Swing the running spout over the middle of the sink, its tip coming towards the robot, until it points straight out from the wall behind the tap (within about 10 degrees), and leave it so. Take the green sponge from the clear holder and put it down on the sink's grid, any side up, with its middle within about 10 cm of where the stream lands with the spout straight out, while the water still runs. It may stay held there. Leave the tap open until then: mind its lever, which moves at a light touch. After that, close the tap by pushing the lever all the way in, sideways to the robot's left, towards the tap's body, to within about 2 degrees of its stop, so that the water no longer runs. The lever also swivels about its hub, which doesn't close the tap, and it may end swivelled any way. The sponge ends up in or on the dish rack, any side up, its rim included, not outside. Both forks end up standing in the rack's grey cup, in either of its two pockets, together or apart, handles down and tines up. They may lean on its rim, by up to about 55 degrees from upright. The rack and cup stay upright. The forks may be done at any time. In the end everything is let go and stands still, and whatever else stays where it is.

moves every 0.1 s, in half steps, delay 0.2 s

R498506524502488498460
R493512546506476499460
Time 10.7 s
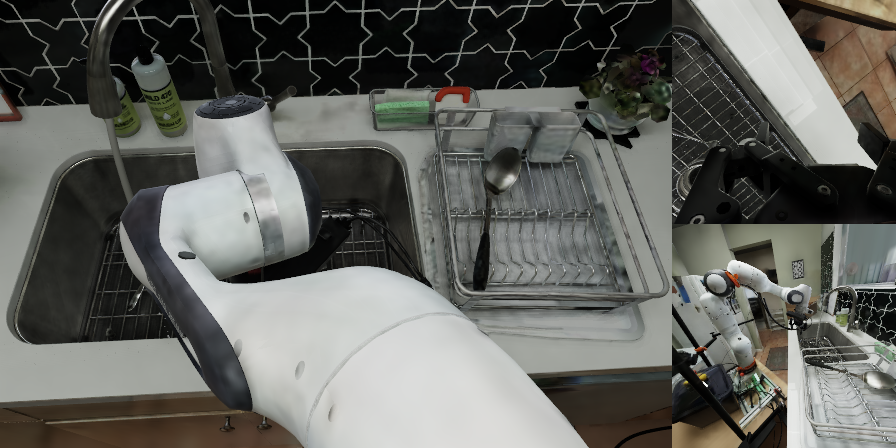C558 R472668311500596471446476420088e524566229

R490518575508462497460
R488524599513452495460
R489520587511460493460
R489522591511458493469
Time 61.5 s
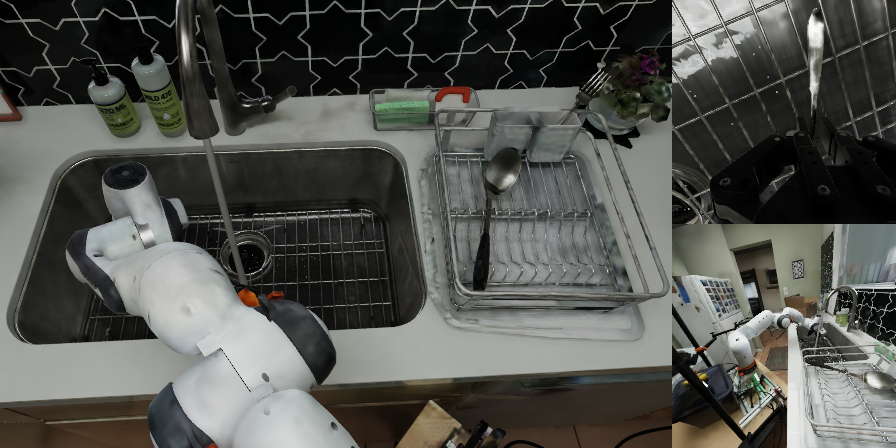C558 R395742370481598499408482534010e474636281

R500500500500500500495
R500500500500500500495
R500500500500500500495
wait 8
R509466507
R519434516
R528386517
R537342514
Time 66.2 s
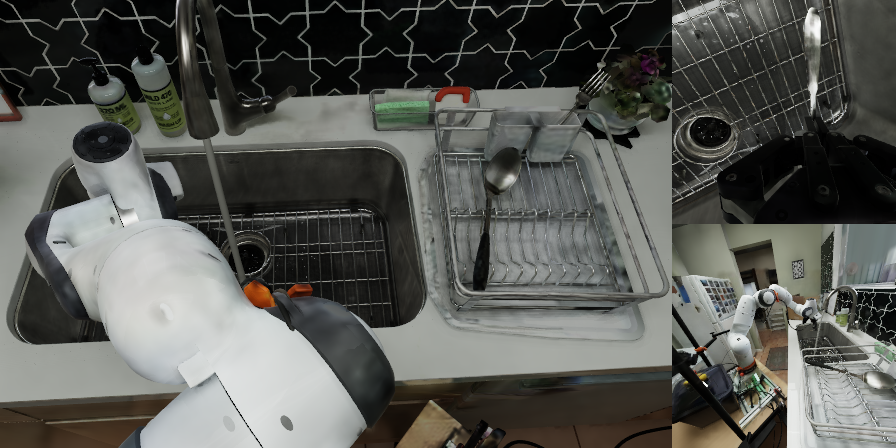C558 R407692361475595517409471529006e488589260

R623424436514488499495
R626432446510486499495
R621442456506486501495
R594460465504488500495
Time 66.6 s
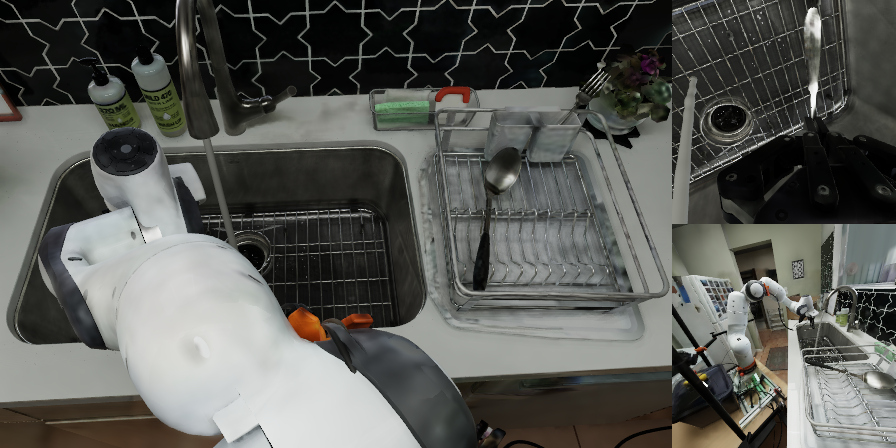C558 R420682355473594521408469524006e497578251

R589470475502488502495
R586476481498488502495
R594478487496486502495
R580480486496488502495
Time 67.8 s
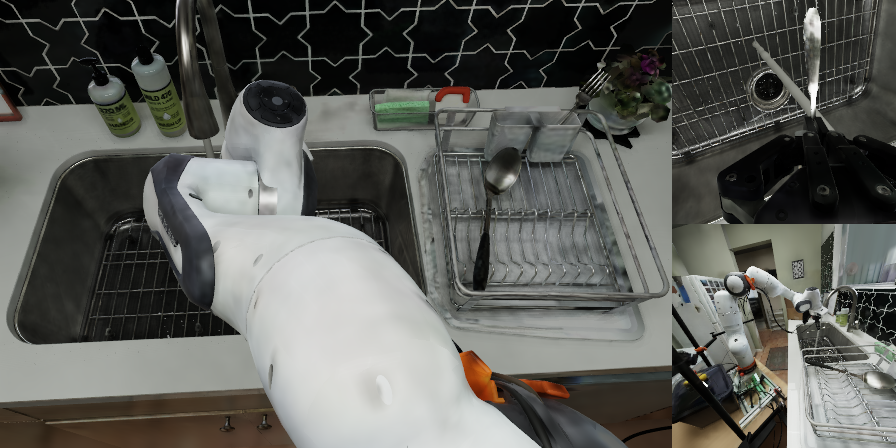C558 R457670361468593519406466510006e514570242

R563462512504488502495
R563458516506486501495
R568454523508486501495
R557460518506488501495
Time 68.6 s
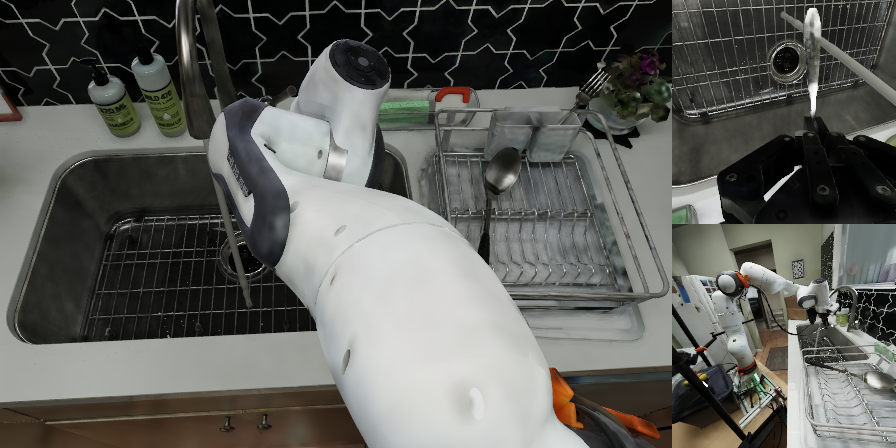C558 R478659371466591525406465496006e519569241

R608408569528480501495
R603410571528478501495
R603414575528478501495
R603418579528478499495
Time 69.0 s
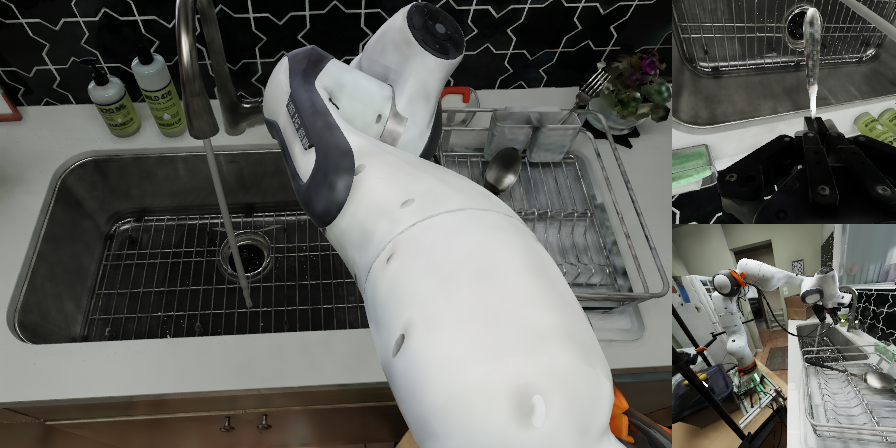C558 R496645383462586535407466483005e521569242

R593434574524484496495
R582448565522488496495
R573458556519490496495
R552472541515492495495
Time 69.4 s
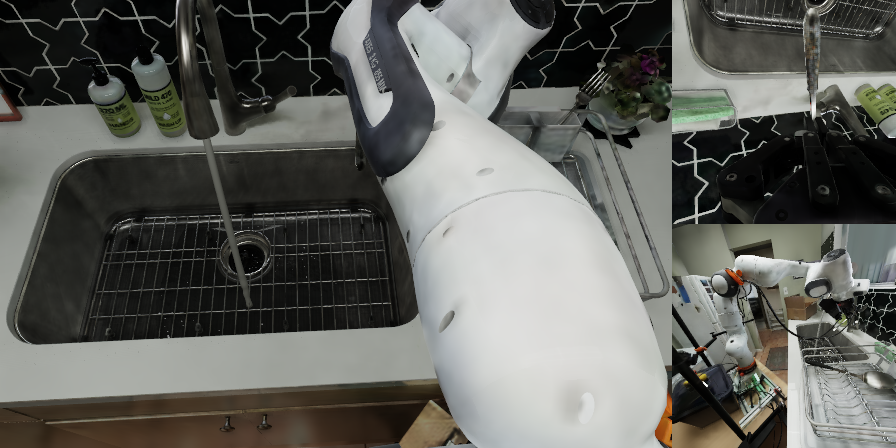C558 R512632393459579545409470472005e523570245

R557474536515494495495
R565474531517496496495
R577470532519500496495
R568476525515500495495
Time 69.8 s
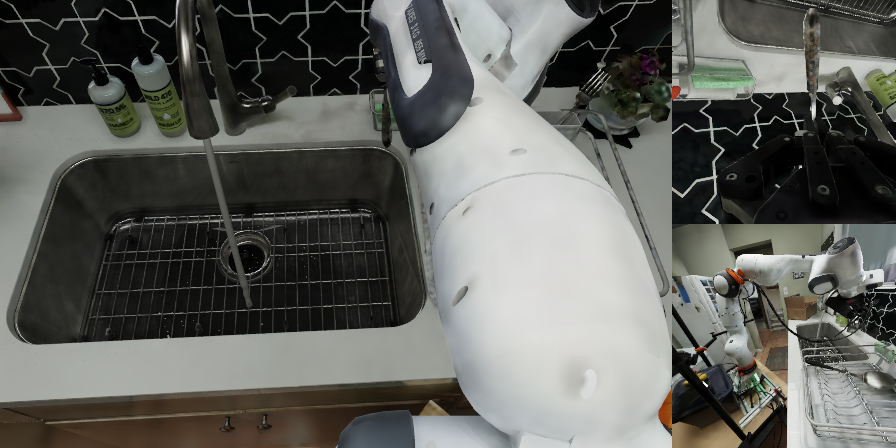C558 R520627398459576551409474467005e524571247

R574480522517506494495
R578482520519508492495
R589482519521512492495
R573490511517510492495
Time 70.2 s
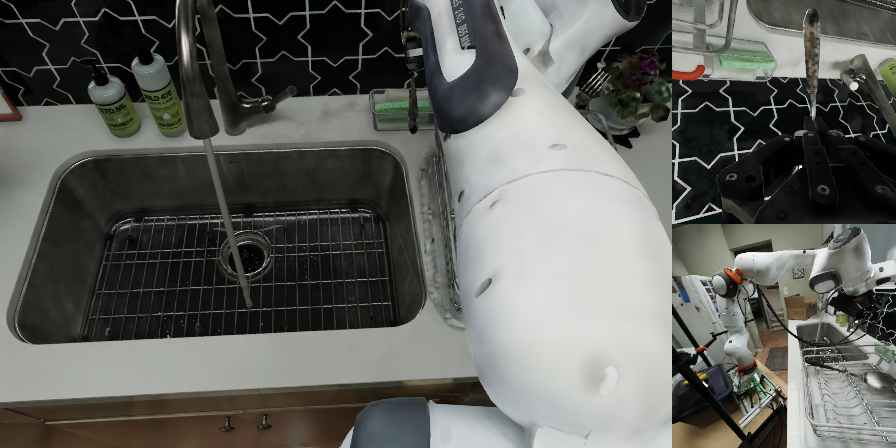C558 R532622401462571558408478466005e526571248

R578496500517514492495
R583502492519518492495
R590504485521522492495
R572504479517518494495
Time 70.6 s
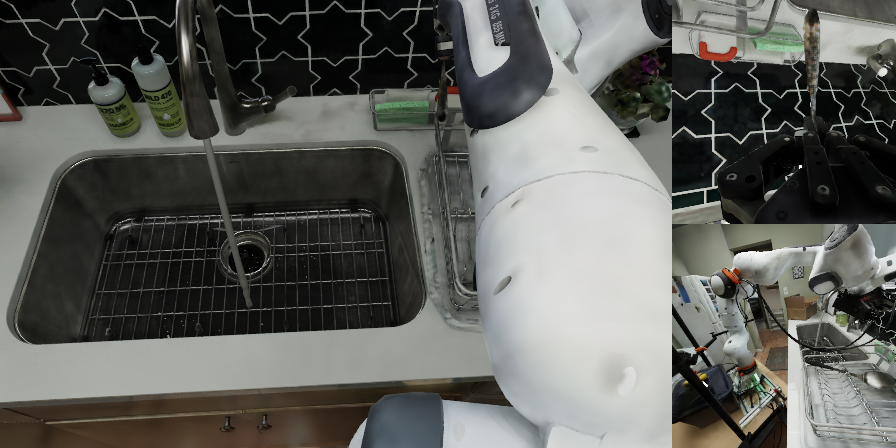C558 R544620404469567568405485471005e527571248

R572504467515518491495
R572504459517522492495
R581506454519526492495
R584510448519528492495
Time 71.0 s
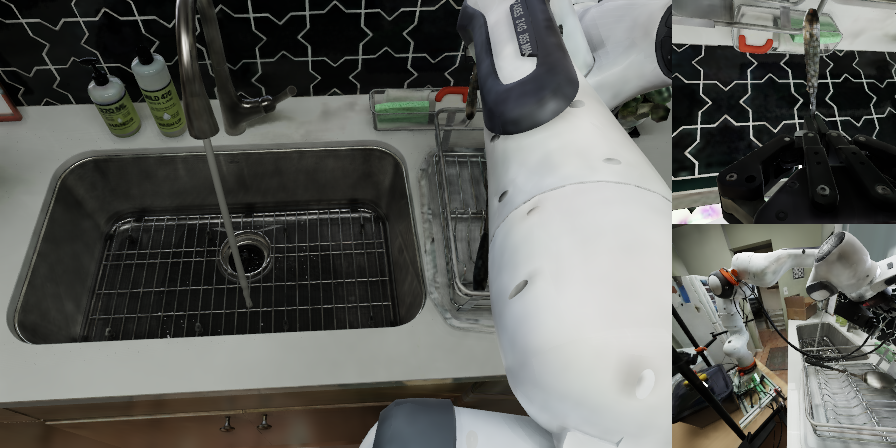C558 R557620404479561576402491481005e528570246

R578512447517526492495
R565512450515522491495
R551510455513518493495
R534506463509512493495
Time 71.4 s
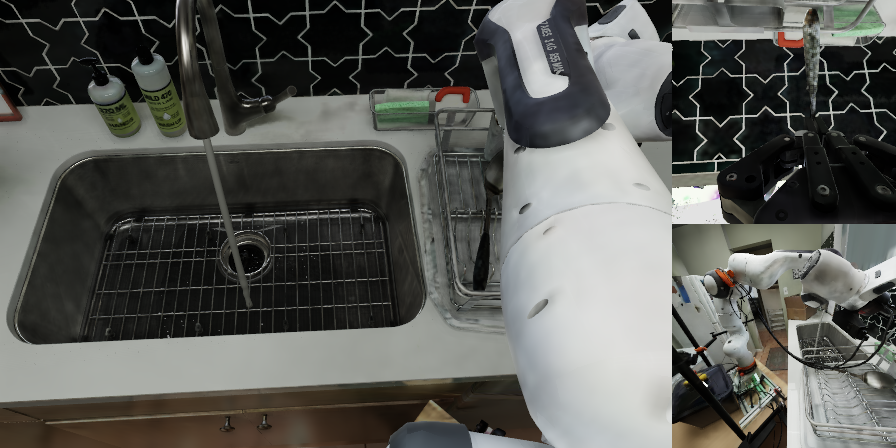C558 R570621399493554584400495495005e529569243

R525504468507510495495
R523502470505508494495
R521502472505508494495
R519502474505508494495
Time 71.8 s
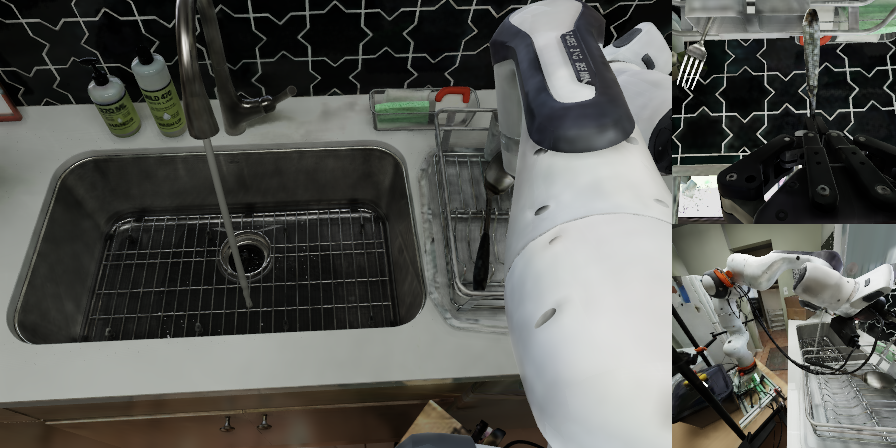C558 R576622397500550586400497502005e529569242

R517502474505506494495
R515502475504506496495
R515502475502506496495
R512502477502506496495
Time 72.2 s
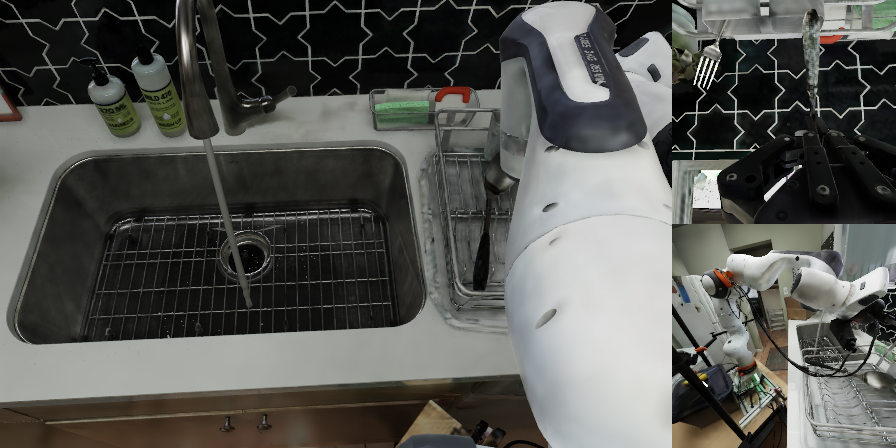C558 R580622395504548588400498506005e529569241

R508502479
R502502480
R500502482
R498500482
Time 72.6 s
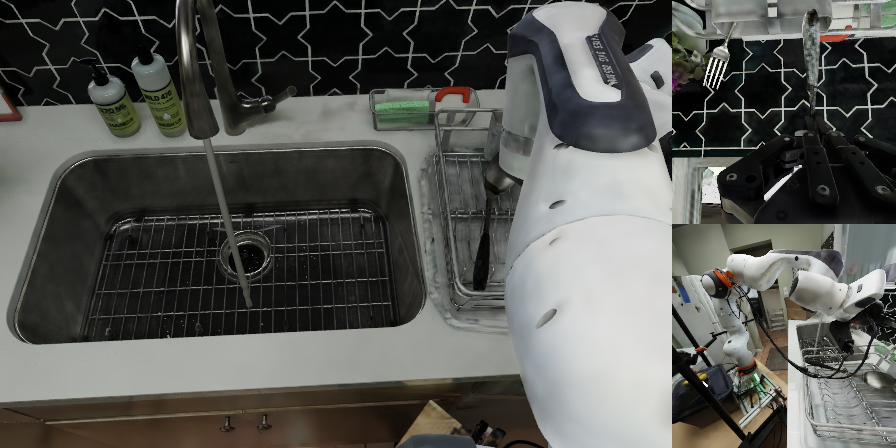C558 R581622395506547588400498508005e529569241

R498500482
R496500483
R493498487
R495498493
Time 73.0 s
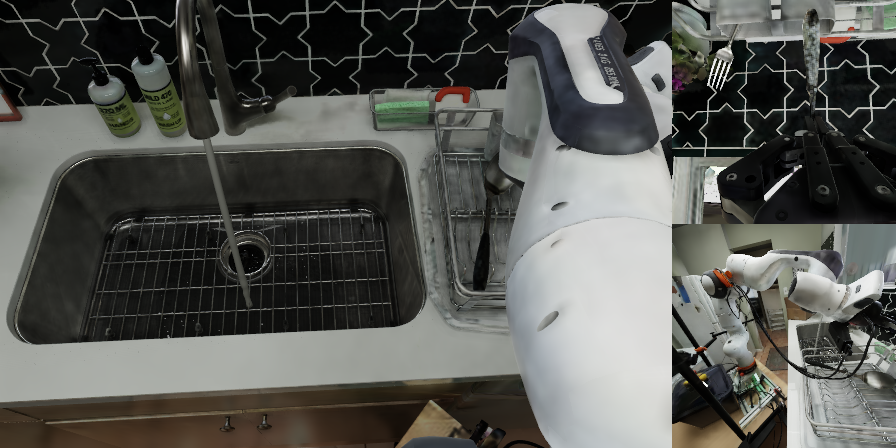C558 R582623393507547588400499509005e529568241

R496498498
hold
hold
R504502502
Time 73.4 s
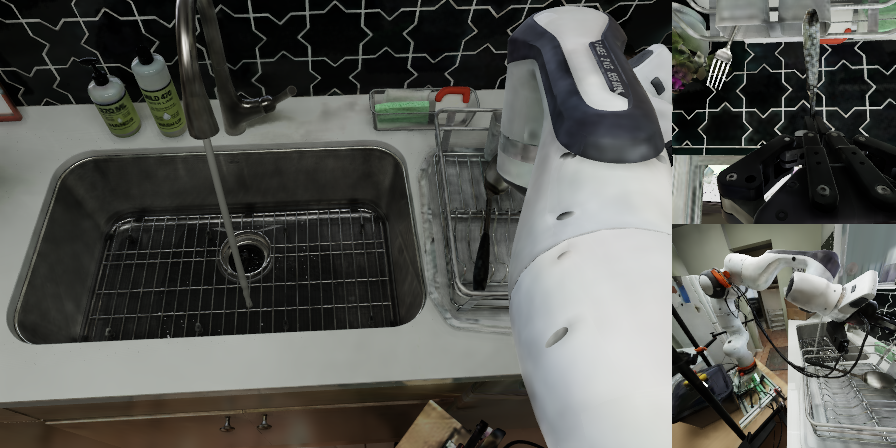C558 R580622392507547588400499508005e529568239

R504502502
R502502504
R502502504
R502502504
R502502504
R502502504
R501502530
R502502559
R501500587
R501498609
R502502617
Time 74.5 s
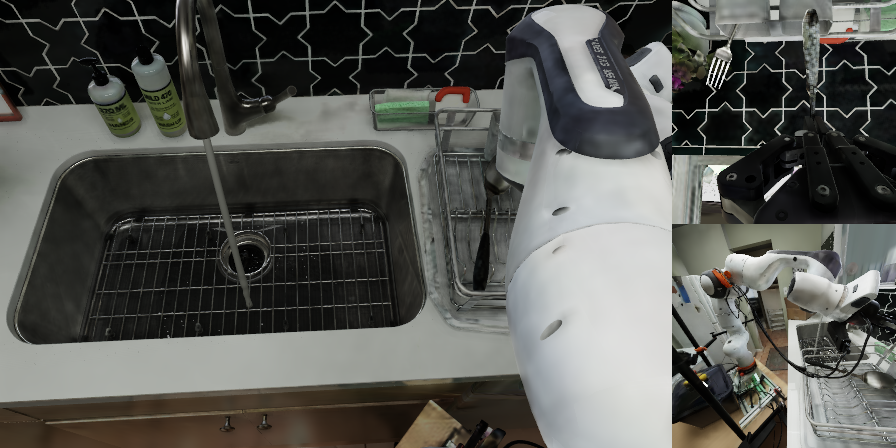C558 R580622395507547588400501508005e529569243

R506506617
R509522595
R509534571
R507546547
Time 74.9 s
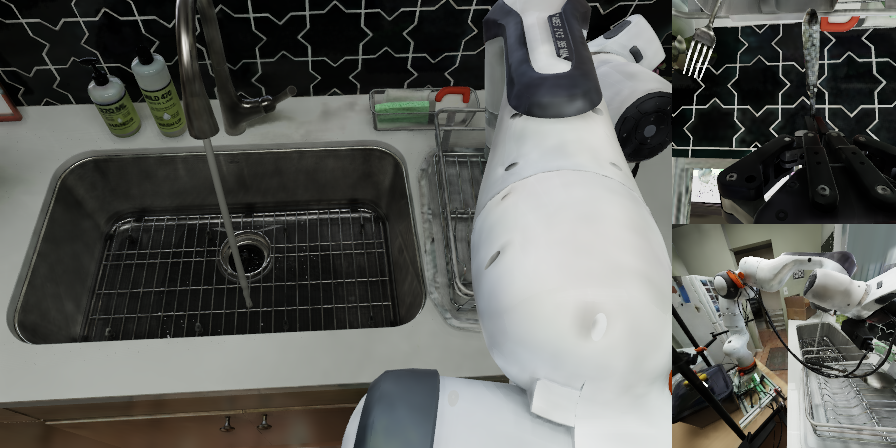C558 R580623409507547588400501508005e527573254

R505548529
R502550516
R501552508
R500550502
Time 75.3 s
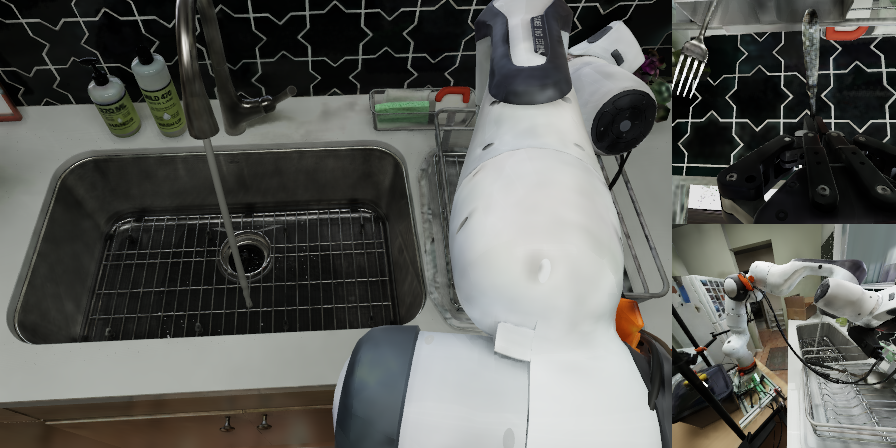C558 R581633413508549587400501509005e526577261

R498546500
R496540498
R496528498
R494522497
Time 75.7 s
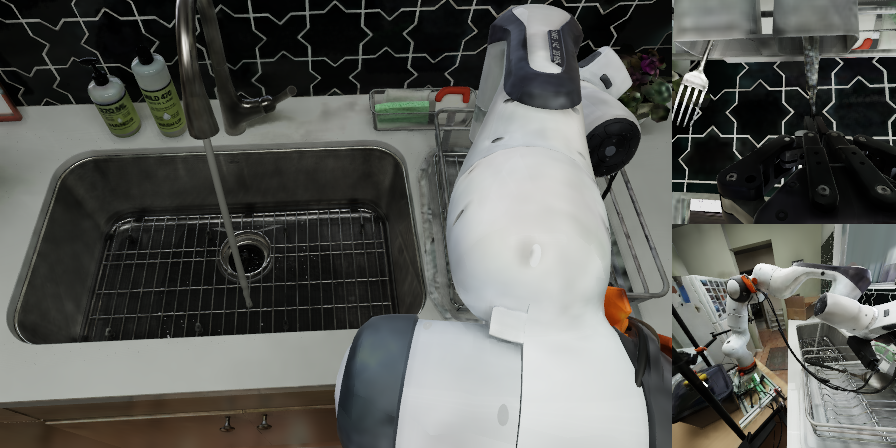C558 R581641412508548587400501509005e526579263

R494516497
R494516495
R494516495
R494516497
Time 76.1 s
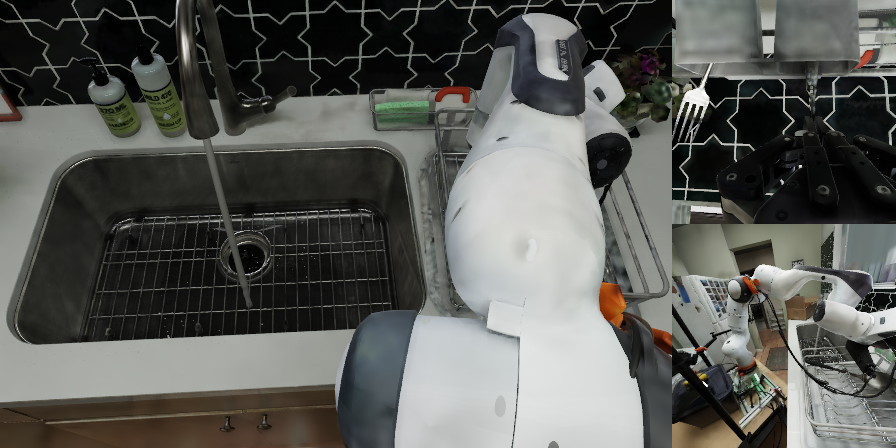C558 R581645411509548587400501509005e526579264

R494516497
R494514499
R494508501
R494502501
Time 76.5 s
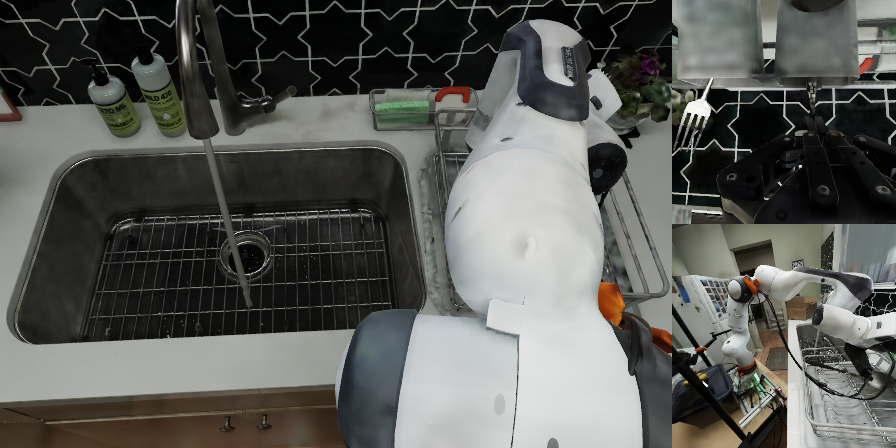C558 R582648410509548587400501509005e526579264

R494498503
R494496503
R494496503
R494496503
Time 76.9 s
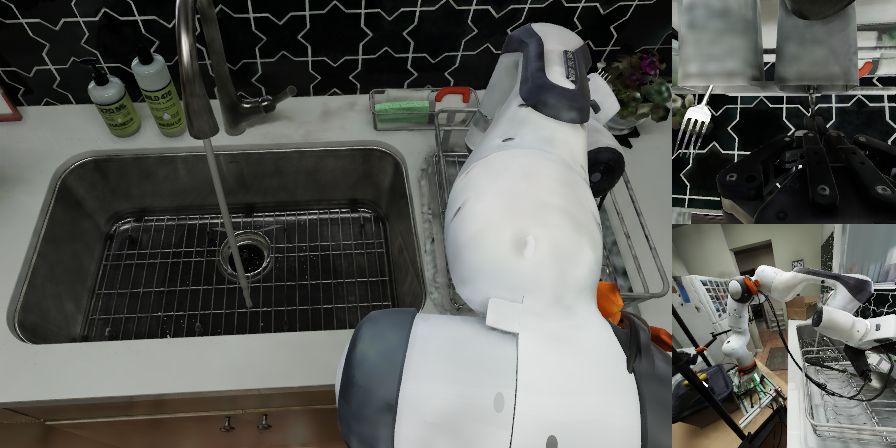C558 R582648410509548587400501509005e526580264

R496496502
R498496502
R500496500
R500496500
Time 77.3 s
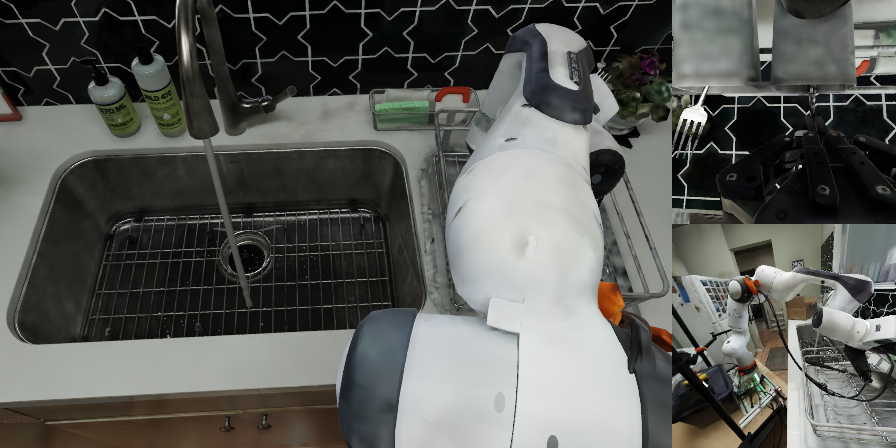C558 R581648410507547588400500508005e526580264

R500496500
R500496500
R500496500
R500496500
R500496500
R500496500
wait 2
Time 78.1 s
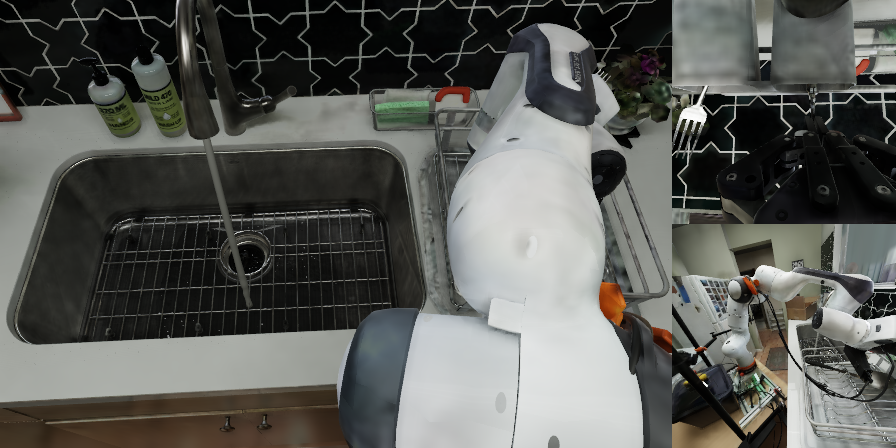C558 R581648410507547588400500508005e526580264

hold
hold
hold
R500500500500500500535
R500502500500500500535
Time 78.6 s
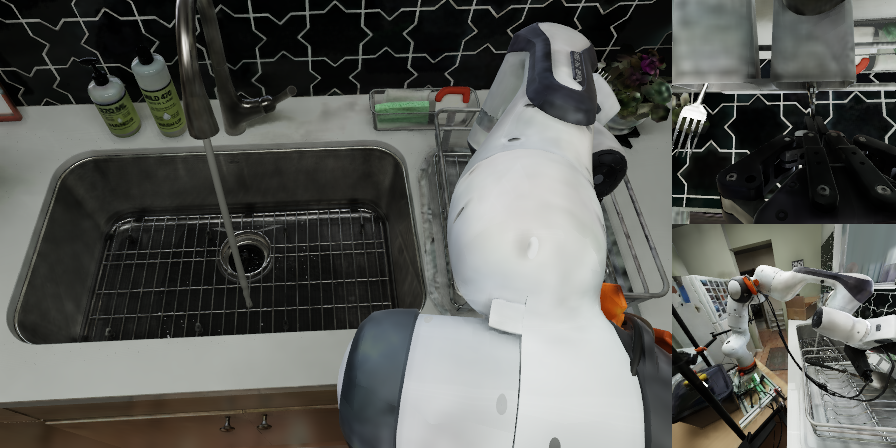C558 R581648410507547588400500508005e526579264

R500502500500500500533
R500502500500500500524
R500502500500500500515
R500502500500500500507
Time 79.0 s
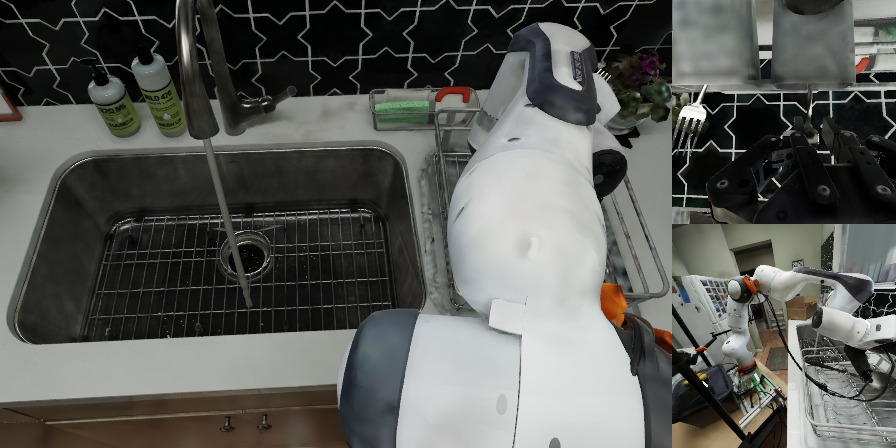C558 R581648410507547588400500508034e527579264

hold
hold
hold
hold
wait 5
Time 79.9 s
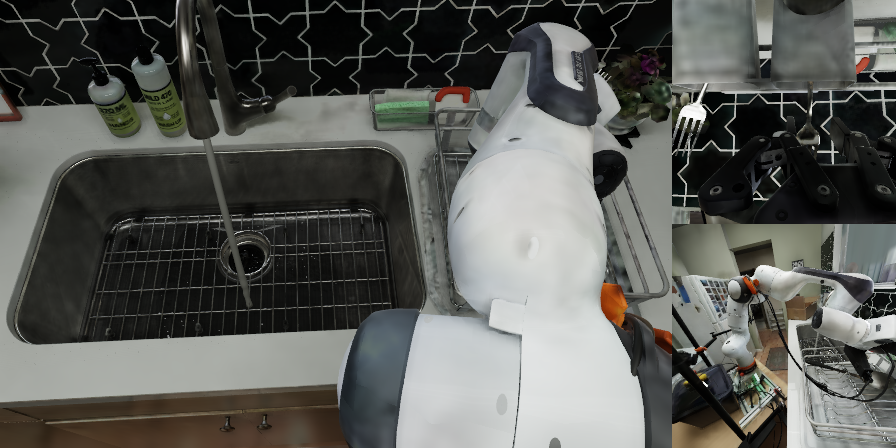C558 R581647410507547588400500508041e527578262

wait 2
R496476476
R495450451
R486418420498496496500
R475394393497494494500
R453400389493490487500
R434420393492486483500
R427446408492484481500
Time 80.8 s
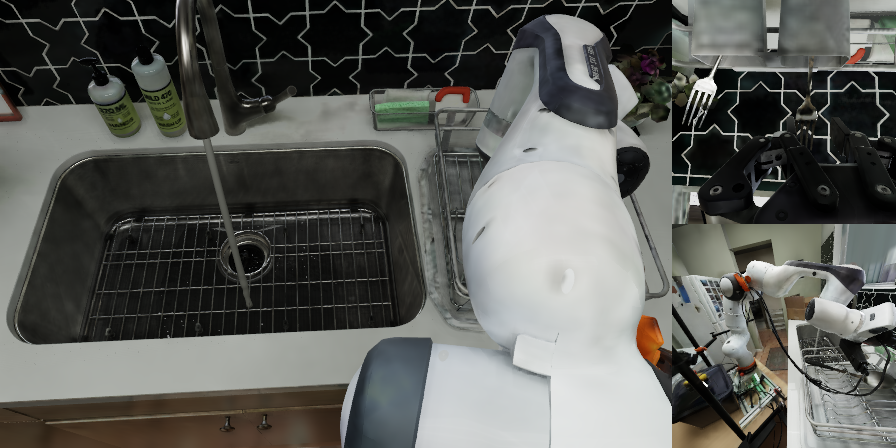C558 R580635402507546588400504505041e527574253

R418468419488480475500
R413478429487478469500
R427484444491482473500
R425480446491482471500
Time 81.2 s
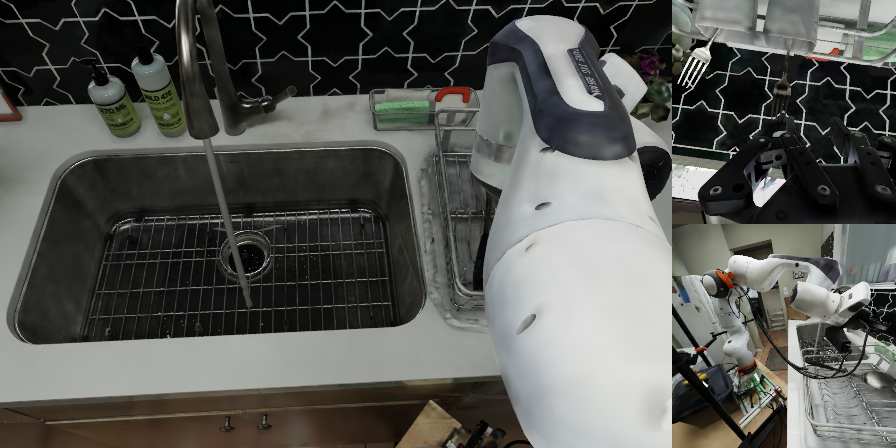C558 R570629392503550587402517494041e528568238

R423476446491480469500
R438476454493484473500
R434476457493480473500
R436478461491476469500
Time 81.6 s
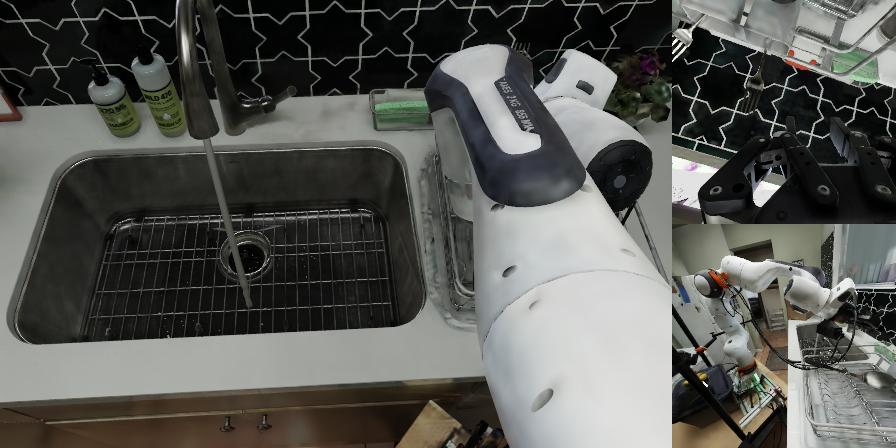C558 R559627386501554584407530481041e529566230

R436486474487472465500
R435494483483468464500
R443504502479468468500
R454512517477468470500
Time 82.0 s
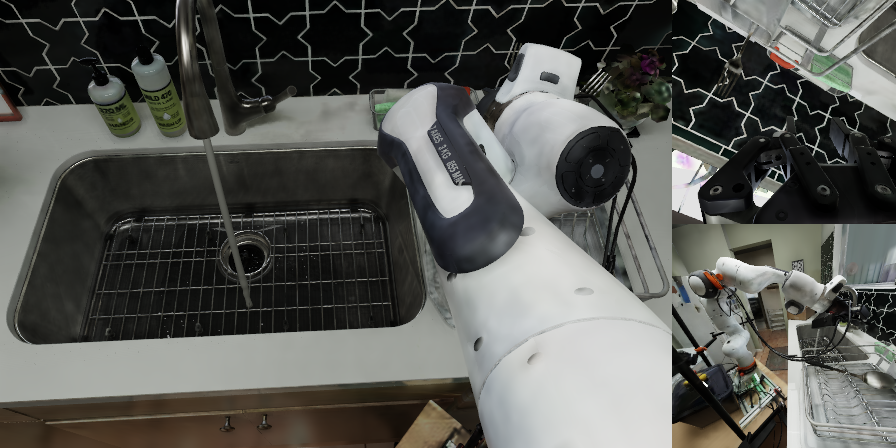C558 R549627383498559580417544466041e528565225

R466520539475468471500
R478526562473466471500
R486534583471466471500
R492540598471464469500
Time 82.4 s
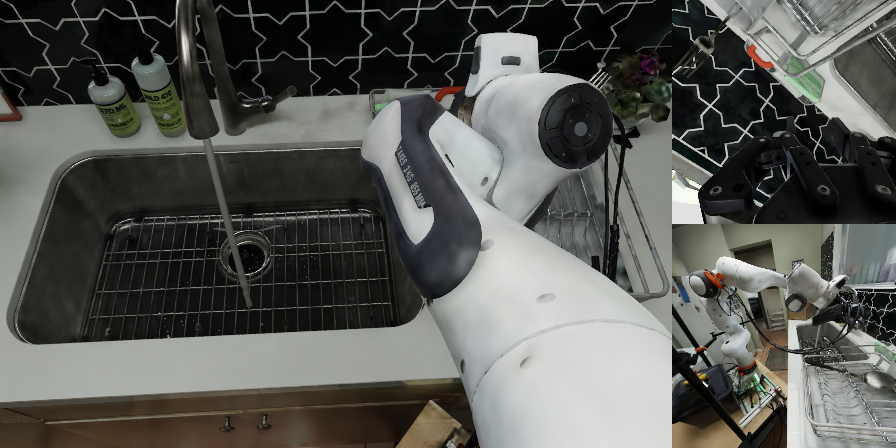C558 R541631384493570571431548445041e527566228

R495544606471464469500
R497546608471464469500
R499544608469464469500
R499544608469464469500
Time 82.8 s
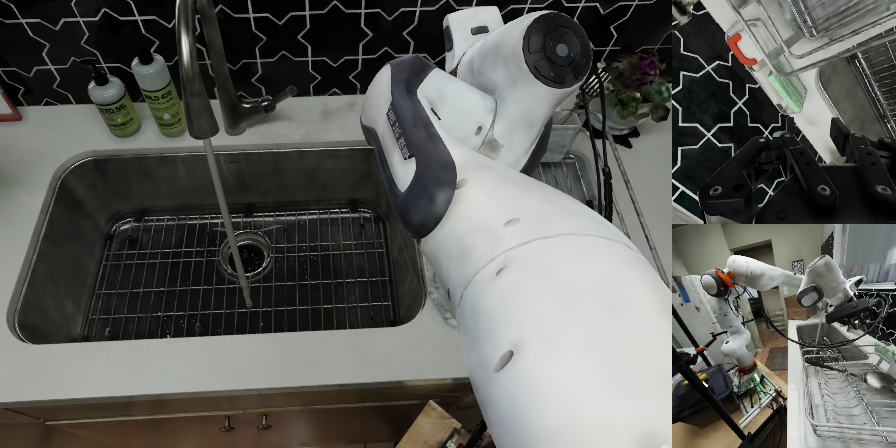C558 R538638393489581557450546426041e526569241

R501542609471464469500
R503540607473466469500
R509528589480476476500
R510524581484480478500
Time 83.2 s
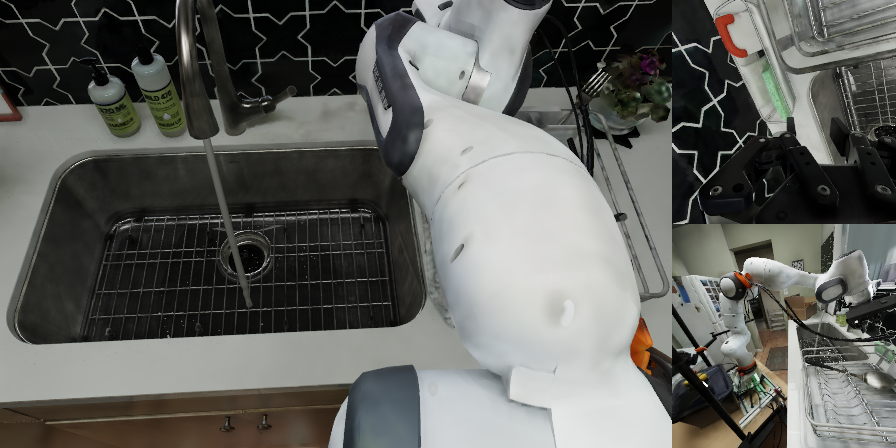C558 R535645404491591541472537412041e525576258

R511520571486482480500
R512514563486484480500
R512512560488488483500
R515506552491492485500
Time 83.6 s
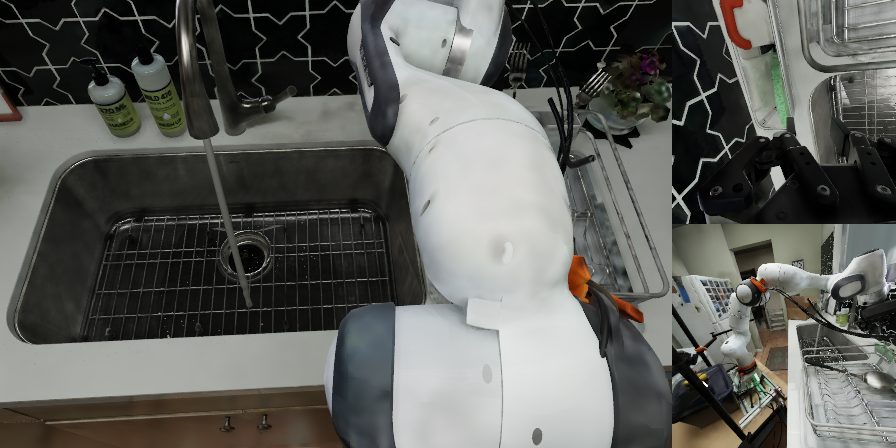C558 R534650411494595532485531406041e525585271

R516506546495494487500
R518504542495494489500
R516504538495494489500
R517504536495494489500
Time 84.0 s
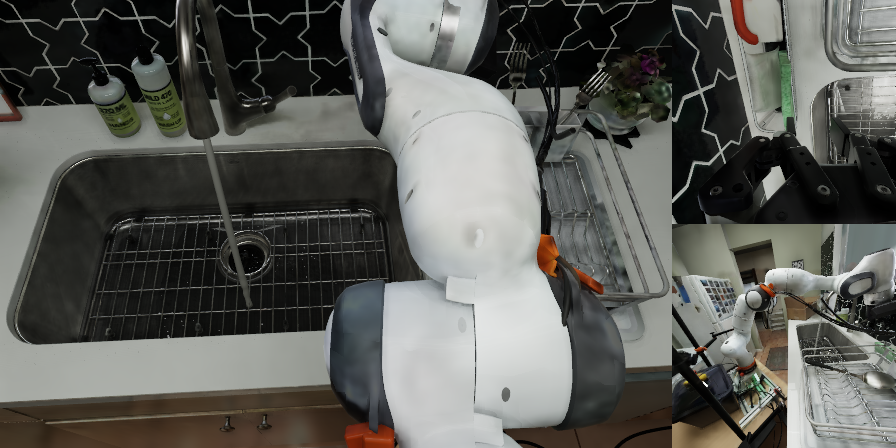C558 R533652415496596527492527404041e524592278

R516504538495496489500
R517504534497498490500
R519502530501500492500
R519500526503502494500
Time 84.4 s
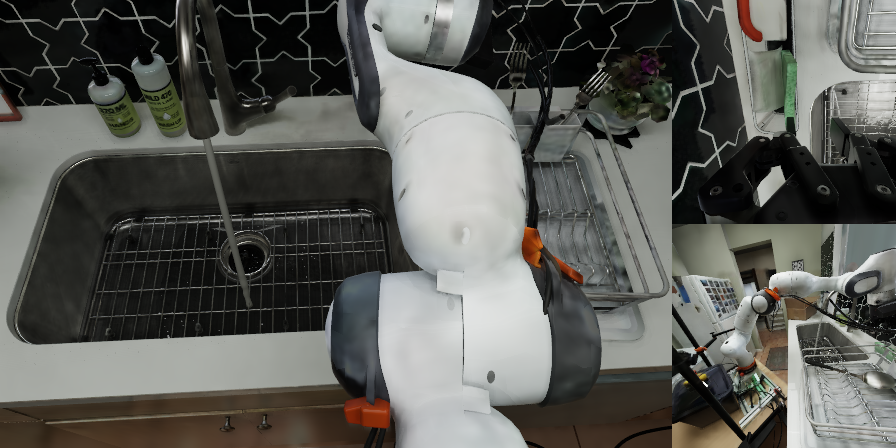C558 R532654418498597523497523403041e524597282

R520496518503502494500
R521492514501502494500
R519492512500504496500
R519494514502504496500
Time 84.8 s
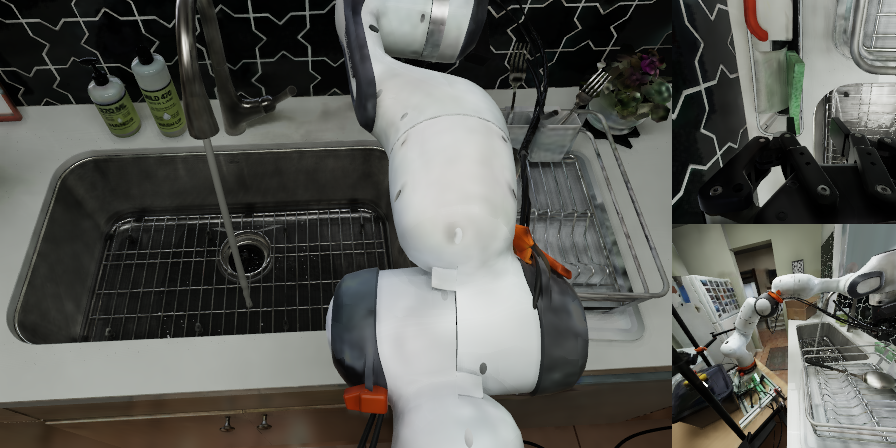C558 R532654419498597523498523403041e525600285

R515496514
R509500509
R503500506
hold
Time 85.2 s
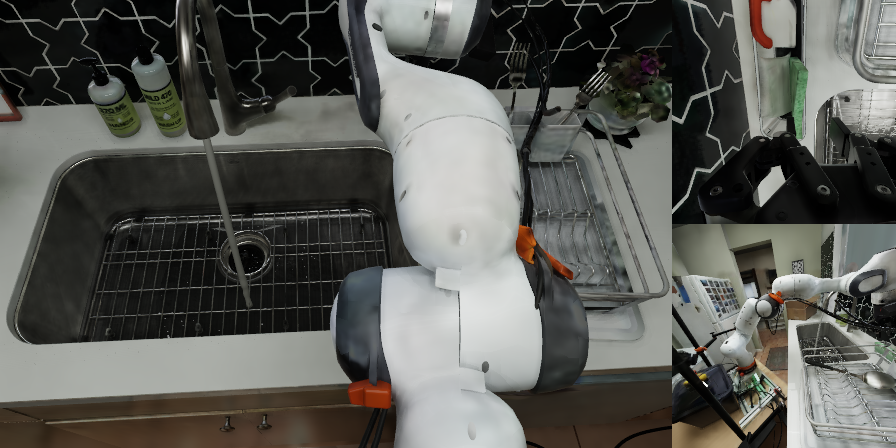C558 R535653421500597524498524403041e526601285

R496500500
R496500498
hold
hold
